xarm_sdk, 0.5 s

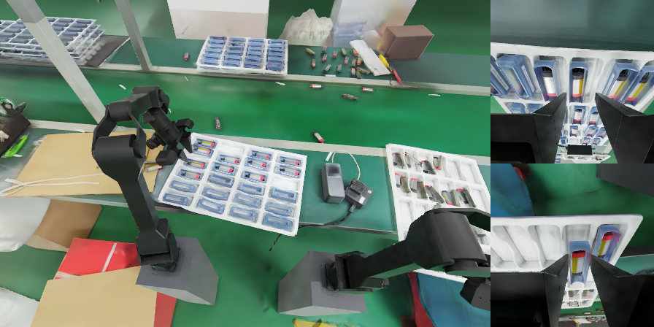R 68 -513 65, 37 -3 -93, 14 99 3, 22. L 330 251 64, -7 -37 -93, 99 -12 -3, 36. Camera -121 5 700, 57 6 -82, 10 -99 0
right.set_servo_cartesian([68.3, -513.2, 65.1, 178.2, 21.9, 171.2])
right.set_gripper_position(219)
left.set_servo_cartesian([330.3, 250.9, 64.0, -178.4, 22.2, 83.8])
left.set_gripper_position(353)

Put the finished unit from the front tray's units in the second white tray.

right.set_servo_cartesian([68.2, -513.4, 50.9, 178.2, 21.9, 171.2])
right.set_gripper_position(143)
left.set_servo_cartesian([328.3, 251.2, 49.5, -178.3, 22.2, 83.8])
left.set_gripper_position(362)
